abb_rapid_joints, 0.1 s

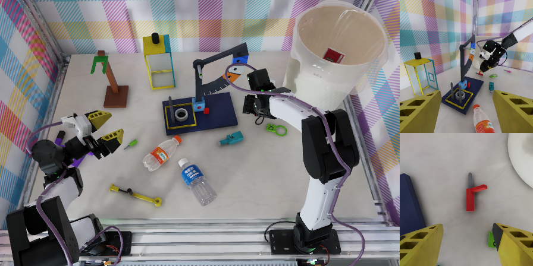R joints 17 109 73 -26 14 26, 442 -211 66, 50 -9 -86, -20 -98 -1, 60. L joints 20 66 15 66 73 -14, 277 237 240, 61 -79 7, -79 -61 1, 63. Camera -166 -6 948, 50 1 -87, -1 -100 -1
T_ROB_R: MoveAbsJ [17.3,108.6,72.9,-26.3,13.6,25.6], vmax, fine, tool0;
T_ROB_R: g_MoveTo 60.3;
T_ROB_L: MoveAbsJ [20.2,65.8,15.1,65.7,72.6,-14.4], vmax, fine, tool0;
T_ROB_L: g_MoveTo 62.5;

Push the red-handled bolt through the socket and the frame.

T_ROB_R: MoveAbsJ [17.0,108.8,73.0,-27.4,13.4,26.3], vmax, fine, tool0;
T_ROB_R: g_MoveTo 61.1;
T_ROB_L: g_MoveTo 63.4;
